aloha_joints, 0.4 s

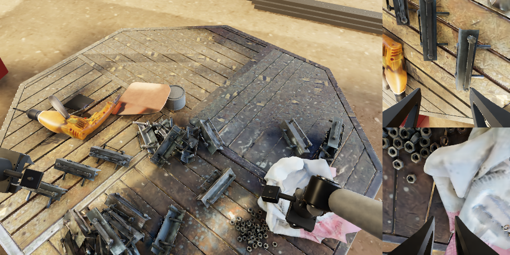R joints -51 79 -71 -119 19 50 -39, 325 -320 80, 0 1 -100, 88 -47 0, 22. L joints -79 69 -96 -71 -2 -25 -25, 445 420 172, 43 -15 -89, -85 28 -45, 53. Camera 6 -22 879, 64 -2 -77, -3 -100 0
[-1.378, 1.196, -1.681, -1.235, -0.042, -0.442, -0.440, 0.59, -0.887, 1.382, -1.233, -2.085, 0.334, 0.879, -0.684, 0.25]

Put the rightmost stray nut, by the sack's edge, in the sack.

[-1.378, 1.196, -1.681, -1.235, -0.042, -0.442, -0.440, 0.60, -0.899, 1.391, -1.356, -2.183, 0.124, 0.784, -0.719, 0.25]
